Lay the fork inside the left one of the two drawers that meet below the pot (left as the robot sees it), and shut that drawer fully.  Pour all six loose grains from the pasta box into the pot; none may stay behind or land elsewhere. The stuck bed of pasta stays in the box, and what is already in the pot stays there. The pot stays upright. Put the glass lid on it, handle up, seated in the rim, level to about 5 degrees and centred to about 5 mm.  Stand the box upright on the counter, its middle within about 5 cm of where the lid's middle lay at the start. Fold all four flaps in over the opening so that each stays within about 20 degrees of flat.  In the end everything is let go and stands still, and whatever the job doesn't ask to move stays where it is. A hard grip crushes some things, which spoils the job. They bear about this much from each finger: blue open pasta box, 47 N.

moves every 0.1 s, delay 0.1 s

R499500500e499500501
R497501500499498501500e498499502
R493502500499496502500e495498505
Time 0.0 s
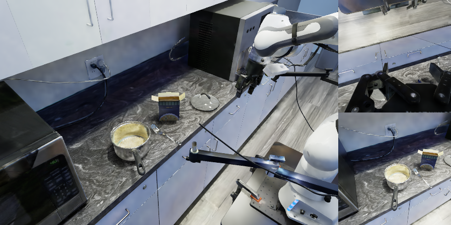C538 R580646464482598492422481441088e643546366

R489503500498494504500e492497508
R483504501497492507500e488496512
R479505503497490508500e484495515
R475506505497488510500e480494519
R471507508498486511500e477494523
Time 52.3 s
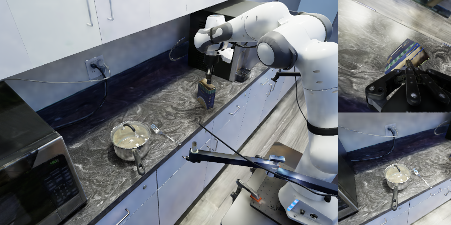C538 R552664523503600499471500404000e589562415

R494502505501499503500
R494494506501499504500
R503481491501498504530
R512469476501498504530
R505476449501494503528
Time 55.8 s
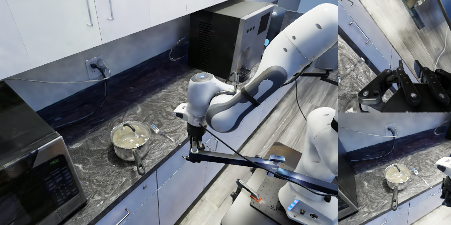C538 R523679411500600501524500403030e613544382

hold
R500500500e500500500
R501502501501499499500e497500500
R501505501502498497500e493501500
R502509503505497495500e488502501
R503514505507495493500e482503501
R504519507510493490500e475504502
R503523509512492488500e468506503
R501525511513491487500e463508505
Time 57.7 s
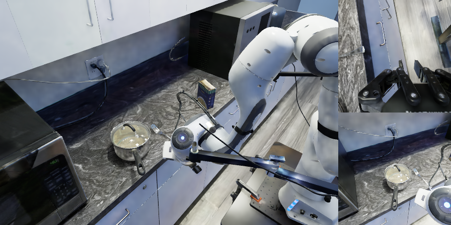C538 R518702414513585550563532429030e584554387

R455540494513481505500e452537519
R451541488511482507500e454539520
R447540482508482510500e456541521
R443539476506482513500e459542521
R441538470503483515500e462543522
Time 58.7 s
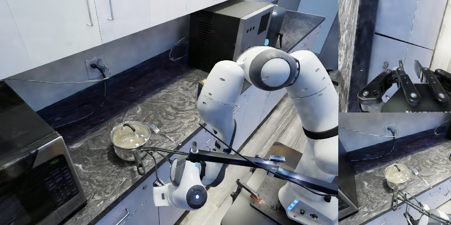C538 R483722390460575553570562465030e562576398

R448517455492491520500e479542519
R451513456491492519500e481541518
R455510458490493518500e484539516
R459507462491494517500e486537515
R464506467491495515500e488534513
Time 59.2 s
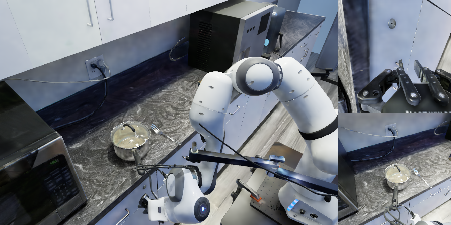C538 R467722372438568539557573463030e557586403

R469505471492496513500e489531512
R475505477493497511500e491528510
R480506482495498509500e492524508
R486507489497498506500e493520505
R491509494499499504500e494516503
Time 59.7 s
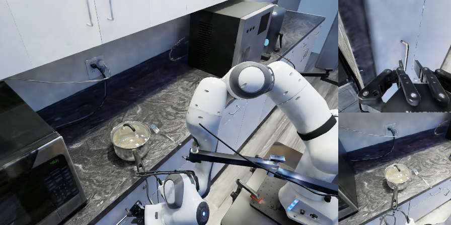C538 R458721364428563530549576458030e555592406

R494509497
R495509499
R496509499
R497510499
R497510499
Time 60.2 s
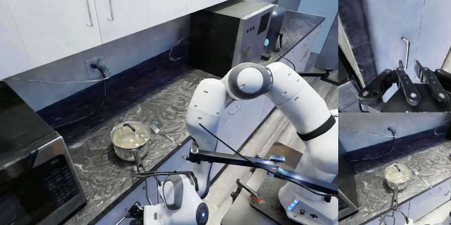C538 R457721363427562530548577458030e555594407

R498510499
R498508500
R498504501
R499501501
hold
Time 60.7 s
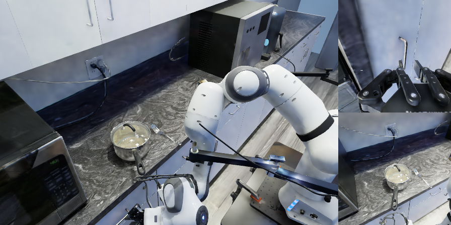C538 R457723363427561530547577458030e554596407

R500498501
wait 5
R501498500
R501498500
R501498500
hold
hold
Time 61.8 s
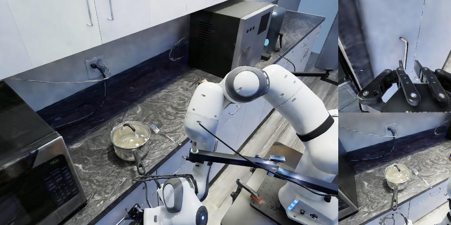C538 R456723363426561530547578459030e553596407

hold
R502501500
R502501500
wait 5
R493508503
R486516506
R480521507
R476525505
R477527501
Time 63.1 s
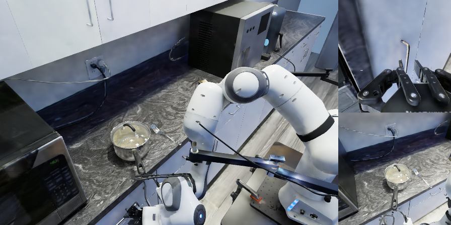C538 R454725366427561531547578459030e553598406

R479529499
R482529497
R484528497
R485526496
R486524497e491524493
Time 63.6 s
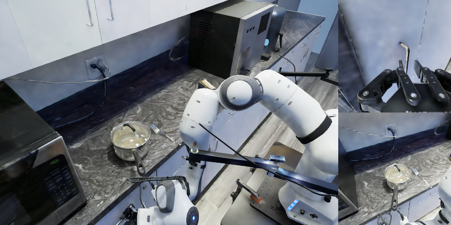C538 R450731367427561531547578458030e551603405

R488520497500498500492e493519493
R489515498501498500492
R489509498500499500471
R491505499500499500478
R492504500500500500480
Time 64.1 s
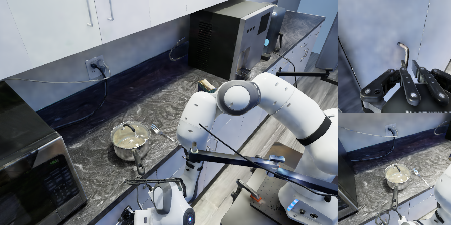C538 R447732367426560531547578459010e549605404

R496504499500499499490
R505506490500499499491
R514507481500499499491
R521509474500499499491
R527511467
R531513462
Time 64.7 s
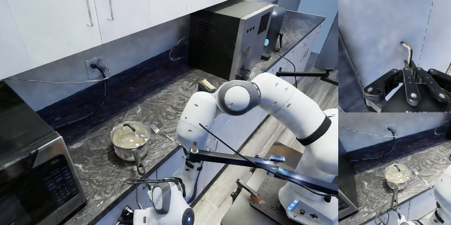C538 R447732367426559532546579459008e549605403

R535515458498499498491e495499485
R539515455497498497491e495498485
R542516451496497496491
R547517447495496495491
R551517444495496494491
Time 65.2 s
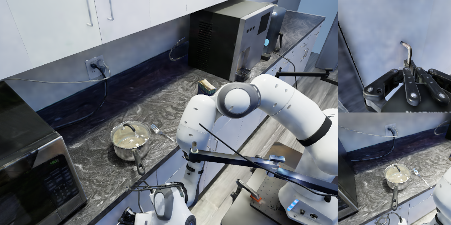C538 R447732367425556535542582461008e548605401

R558515438495496494491
R565513433494496494491
R572511429494496494491
R575508428495496494491
R578507426495497494491
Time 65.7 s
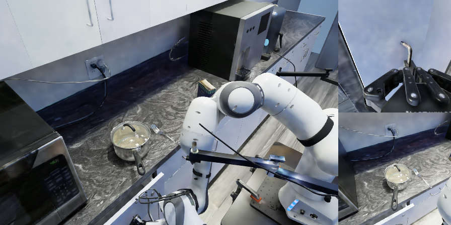C538 R459732356425556534543581461008e548602397

R579506425495497495491
R579506426495497495491
R578506427496497495491
R572506431496498495491
R567506435496498496491
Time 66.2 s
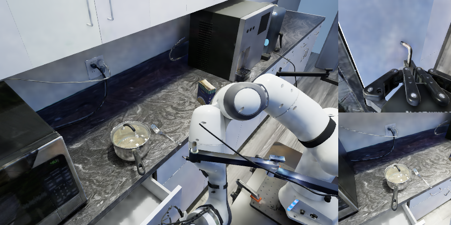C538 R478732340425557534544581461008e547600390

R553506448496498496491
R540506460496498496491
R529506469496498496492
R522506475496498496491
R520506476496499496492
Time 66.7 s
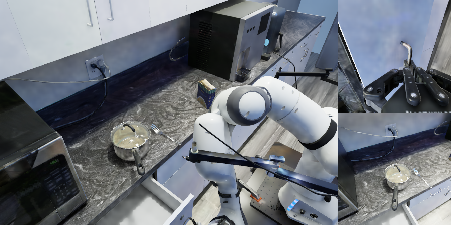C538 R487732333425557533544581461008e546599385

R520506476496499496491
R520506476496499496491
R520506476496499496491
R510503488496499496491
R500500500496499496491
R502502498496499496519
R503504497497499497519
R508499495498499498519
R513493492499499498510
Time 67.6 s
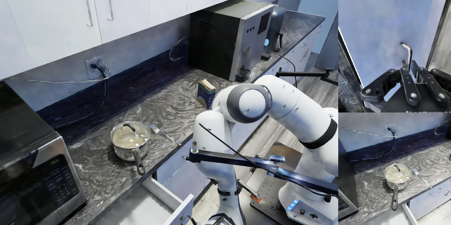C538 R487733333426560531546579459026e547597387

R529481499498500498500
R543470509497503497500
R551459532489515491500
R552451551482526486500
R547447563475533482500
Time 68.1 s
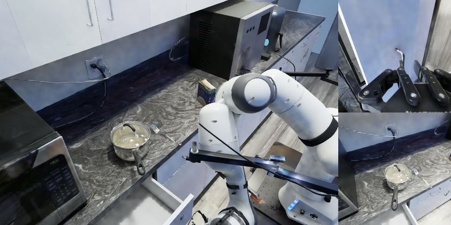C538 R501726337435569532548570447028e555589395

R543446569472537480500
R542447570470538479500
R542448567470539479500
R541449565471538479500
R538449563471537479500
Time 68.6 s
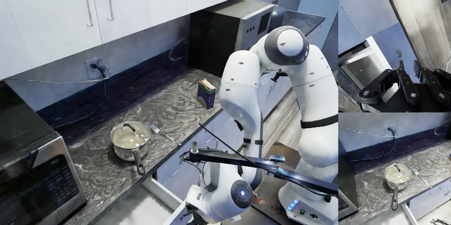C538 R518709363476594524522530407028e583570419

R529449566474533483514
R520449569476530486514
R504450572482523492513
R492451572487517496500
R482451571491512500500
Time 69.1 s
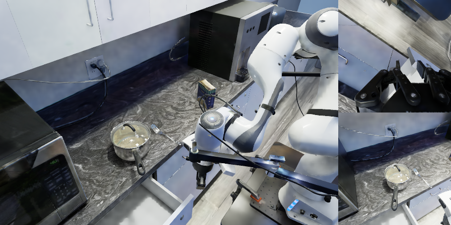C538 R527694392501600505484506401042e616564430

R476450573494509501500
R473449576495508502500
R472449579496508502500
R467453578496511502500
R462457577497513502500
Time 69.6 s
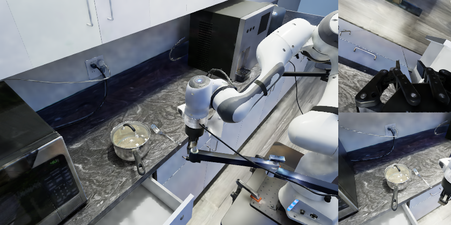C538 R520681421501600503468503405042e627568435

R456466571497516502500
R451476566497518501500
R445487559496520500500
R442494555496522500500
R451511542496518500500
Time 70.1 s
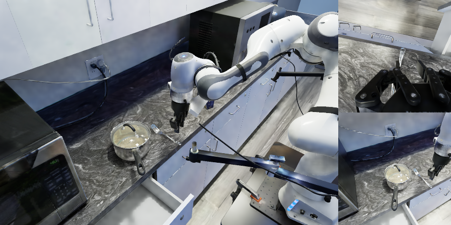C538 R504674446500600504446503416042e620572438

R462525531496514500500
R478539518495509499500
R487548512496505500500
R491536508497502501500
R492522506497501502500
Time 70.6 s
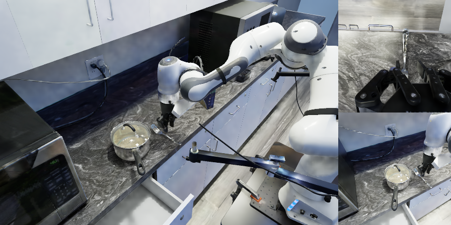C538 R497686452502600502437503423042e609578441

R492508506497501502500
R492500507
R492499507
R493500506
R494500504
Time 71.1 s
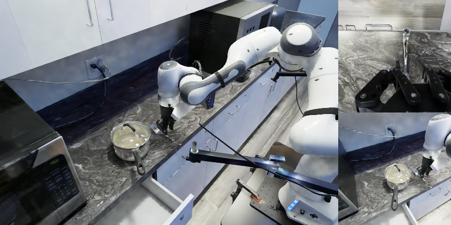C538 R496688453501600501436501423042e608582444

R496501502
hold
hold
R501499499
R502498499
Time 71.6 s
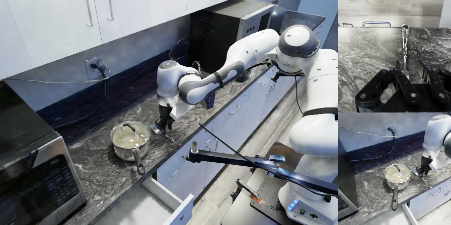C538 R494689454500600499435499424042e608584445

R502498500
R502498500
R502499501
R502500501
R502500501
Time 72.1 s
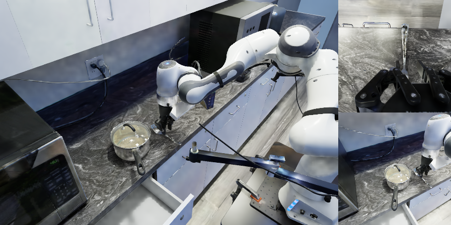C538 R494689454500600499436500423042e608584445

R502500501
R502500501
R502500501
R502500501
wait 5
R501505499
R501511500501499500500
R501516500
R500519500
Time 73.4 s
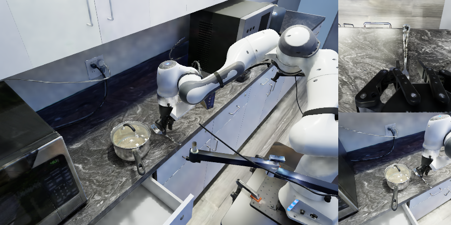C538 R496690454501600500437501423042e608584445

R497520499
R494520498
R492519497
R492518497
R492515497
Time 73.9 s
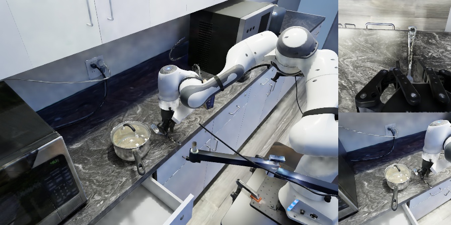C538 R497695455502600501438502422042e608585446

R491514497
R491511497
R491510497
R491509497499501502460
R491508497499501502460
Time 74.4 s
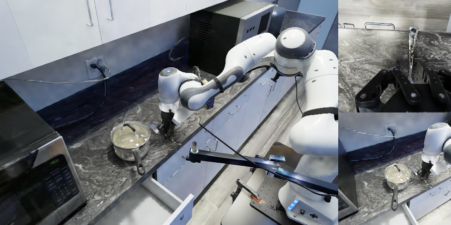C538 R497697455502600501438502422040e608586446

R491508497499501502460
R491507498499501502471
R492507498499501502480
R494504500500501501490
R496493500500501501493
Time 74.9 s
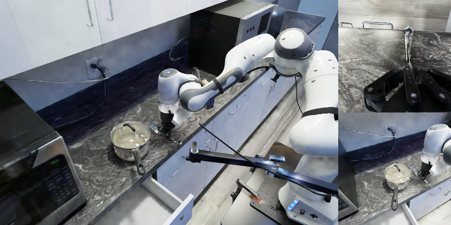C538 R496698454501600500438501421007e607587446

R496484500500502501493
R497468500500502501493
R498453500
R502440499
R507434499
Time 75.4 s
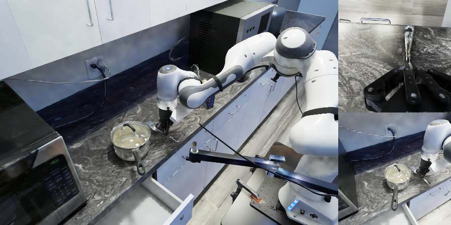C538 R493689454498600500438499422007e608585446

R510450499499500497493
R511468499499499497493
R512484498499499497493
R511492498499499497493
R511493497498499497493
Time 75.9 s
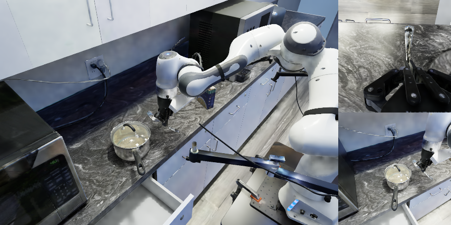C538 R492679455498600501437500423007e610581443

R510493497498499497493
R509492498
R506493499
R504495499
R502498499
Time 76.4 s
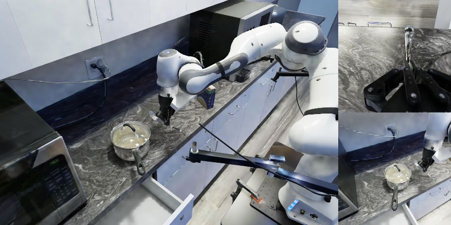C538 R495677454500600499437500422007e611580443

hold
hold
hold
hold
hold
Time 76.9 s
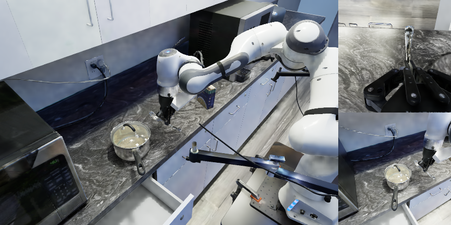C538 R495677454501600500437500422007e614578442

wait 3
R520503487504482500493
R541505474509465501493
R559507464513451501493
R568508460515445502493
R562512454516442502493
R552515449516440503493
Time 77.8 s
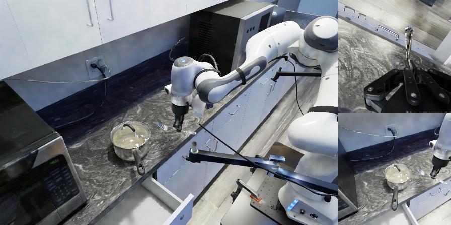C538 R514679441499599511488510401007e625575441

R524522440515440504493
R501528432515441504493
R476532428514444504493
R461534426513447504493
R448533427511454504493
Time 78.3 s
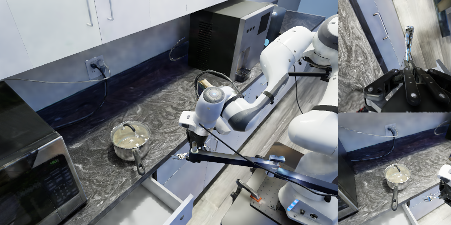C538 R520692416486597522556526421007e627574439

R441531428510460504493
R432522430507472504493
R425515431504483504493
R420510432501491504493
R419510431500497504493
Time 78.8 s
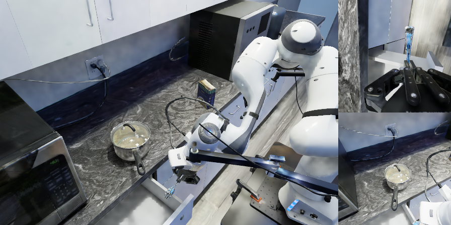C538 R502701389477594524580532450007e598579437

R424528441499500503493
R430547452498502502493
R441572475497502501493
R449589493497502501493
R461586503496502501493
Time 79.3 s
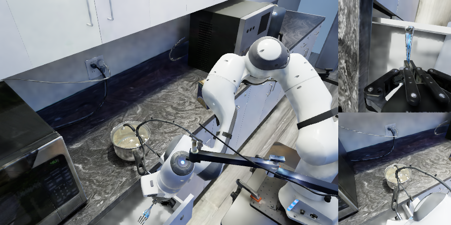C538 R480714375475593526581535452007e573591430

R469577503495502501493
R475560498495501502493
R478546495496500503493
R481533492497499503493
R483526491498499503493
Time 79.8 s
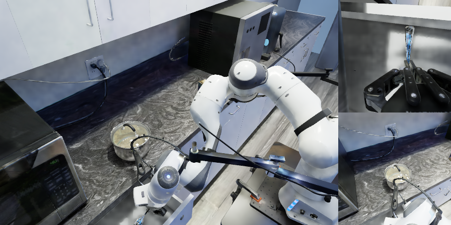C538 R475734380477594524579533449007e565607430

R485520490499498502493
R487517490499498502493
R489514490499498502519
R491512490499498502519
R503484487498498501519
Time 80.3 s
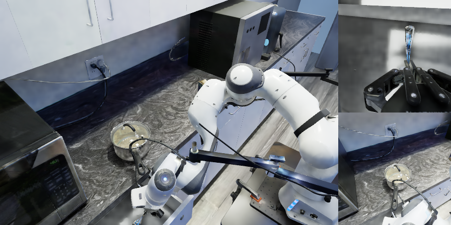C538 R473737380477594524579533448016e565609430

R514457484497499500509
R525433482496500499500
R535416485497501498500
R547415488497501496474
R557420489497502494474
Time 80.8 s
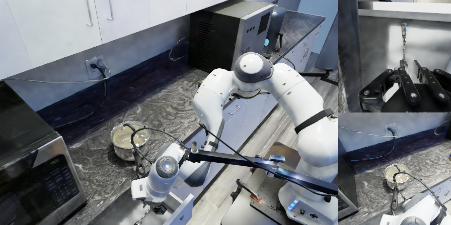C538 R478715373478596517578527444023e572599433

R574445485493503489477
R586467482489505485487
R592487479486505483500
R592498476485506483500
R565528481497504500500
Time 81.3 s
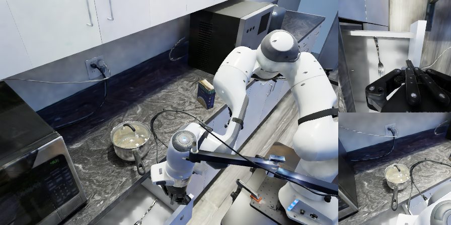C538 R508701367498600505577505436000e586586437

R538552486510502515500
R516548487511501518500
R505531486507501513500
R493509490503501508500
R486498495501501507500
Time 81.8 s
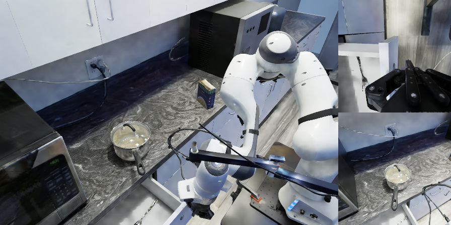C538 R521715364489599513575517436000e587586438

R486497498500500506500
R487497497500500505500
R488498496499500505500
R490499496499500504500
R493500497
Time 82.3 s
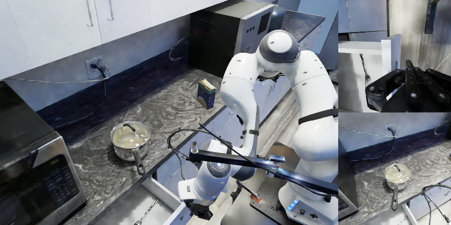C538 R518714364485598514574520436000e586585436

R496501498
R498502499
hold
hold
hold
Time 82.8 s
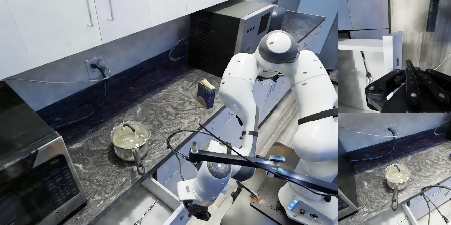C538 R517714363484598513574521436000e585585436

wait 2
R491501508504500504500
R482502516507500507500
R476502522510501510500
R473502525511501511500
R474501525511501511500
